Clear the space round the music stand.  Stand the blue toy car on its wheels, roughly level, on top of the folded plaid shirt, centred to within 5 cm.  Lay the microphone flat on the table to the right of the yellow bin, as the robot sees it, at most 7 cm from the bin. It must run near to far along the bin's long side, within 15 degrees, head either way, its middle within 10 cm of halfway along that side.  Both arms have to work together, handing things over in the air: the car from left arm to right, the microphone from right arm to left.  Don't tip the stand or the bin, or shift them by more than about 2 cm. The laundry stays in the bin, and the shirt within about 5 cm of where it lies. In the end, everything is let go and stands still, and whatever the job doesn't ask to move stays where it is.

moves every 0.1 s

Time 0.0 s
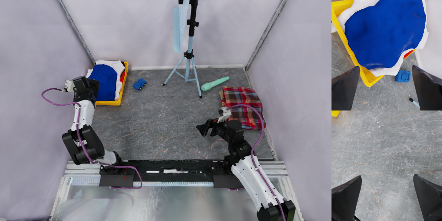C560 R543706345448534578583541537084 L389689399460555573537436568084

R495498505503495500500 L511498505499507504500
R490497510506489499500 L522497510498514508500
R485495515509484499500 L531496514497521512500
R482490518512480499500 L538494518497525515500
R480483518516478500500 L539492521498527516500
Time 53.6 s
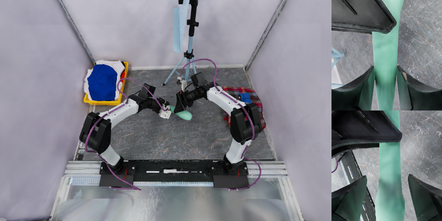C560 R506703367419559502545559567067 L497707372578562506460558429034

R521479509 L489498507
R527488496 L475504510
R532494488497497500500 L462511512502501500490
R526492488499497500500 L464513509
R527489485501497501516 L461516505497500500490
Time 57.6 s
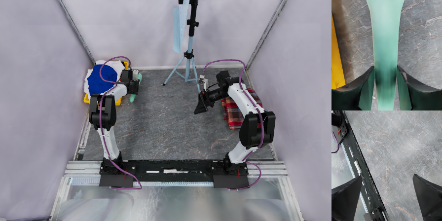C560 R533694360419558502543558569083 L439728421506576564598507483033

L480514501498488502490
L480514501499490502490
L480514501500492502490
L480516501500492502490
L479517501500492503490
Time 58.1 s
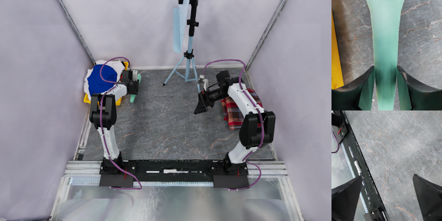C560 R533694360419558502543558569083 L438729422504576564599506486033

L480519499499493503490
L481519497498493503490
L482517496498493503490
L482515495498493503490
L482515495498493503490
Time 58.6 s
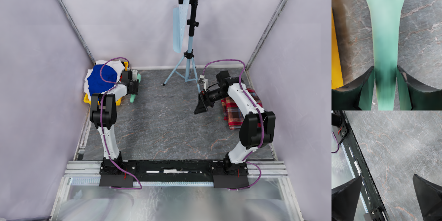C560 R533694360419558502543558569083 L438730423504576565599506486033

L482515495498493503490
L484514495498494503490
L488511496498495502490
L495505498
hold
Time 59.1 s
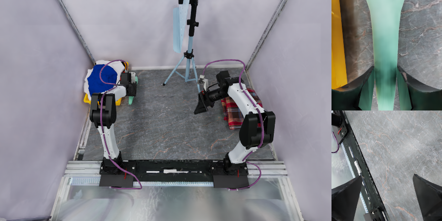C560 R533694360419558502543558569083 L433735422498577563599509492033

L502498500
L502499500
L502499499
L502499499
L502499500
L502499500
L502498500
L501498500
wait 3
L500499500500500500518
L500498500500500500518
L500498500500500500517
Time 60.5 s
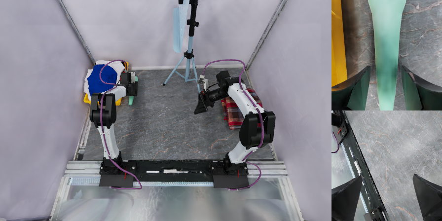C560 R533694360419558502543558569083 L433734422498577564599509493049

hold
hold
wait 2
L502482493
L505463487
L508447481500500500533
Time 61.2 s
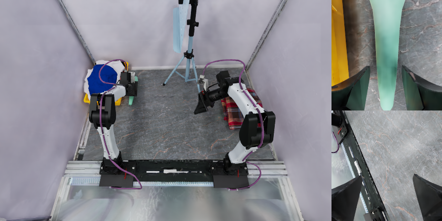C560 R533694360419558502543558569083 L433731420498578563599509493055

L511435479501500500533
L517435477501500500524
L520441474
L515465478497500500500
L507485484496500501500
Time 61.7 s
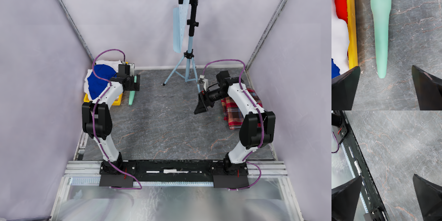C560 R533694360419558502543558569083 L438707414499574567599508492083

L501499491495499501500
L500505494496499501500
L501503497
hold
hold
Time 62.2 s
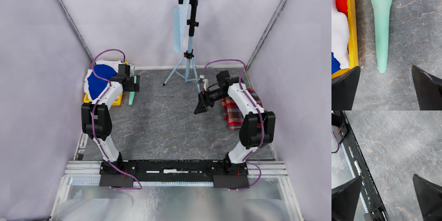C560 R533694360419558502543558569083 L437708412498577564599509493083

hold
L502500501
L502501501
L501502501
L500502501
L500503501
L500503500
L500503500
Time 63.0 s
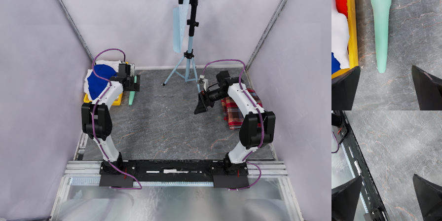C560 R533694360419558502543558569083 L438707412498576565599509493083

L500503500
hold
hold
hold
hold
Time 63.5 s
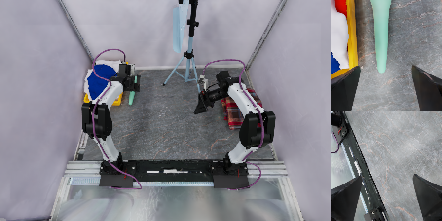C560 R533694360419558502543558569083 L438708412498577564599509493083

hold
hold
hold
hold
hold
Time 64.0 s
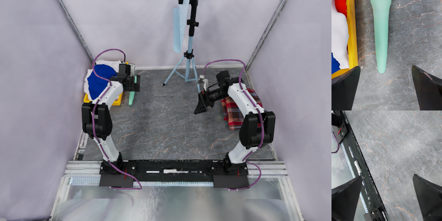C560 R533694360419558502543558569083 L438708412498577564599509493083

hold
hold
hold
hold
hold
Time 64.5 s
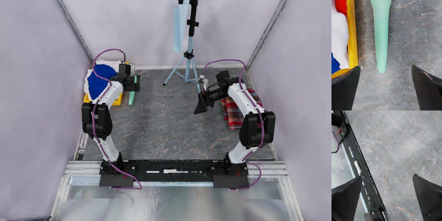C560 R533694360419558502543558569083 L438708412498577564599509493083

done
